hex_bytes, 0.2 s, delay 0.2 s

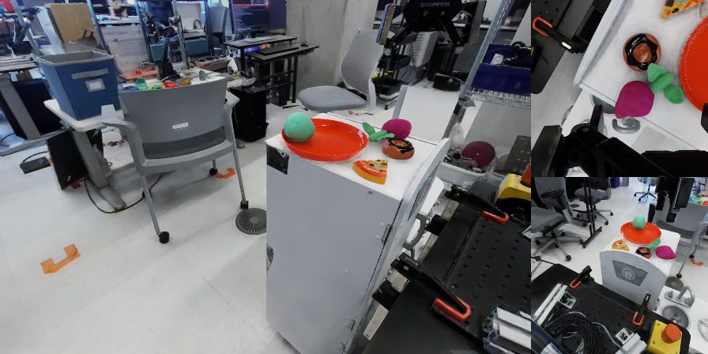R 275 111 501, 4 100 -4, -98 5 19, 88. Camera 265, 0 57 82, 100 0 0

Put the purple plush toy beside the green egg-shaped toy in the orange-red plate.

78E7F989D7D87F48C8000
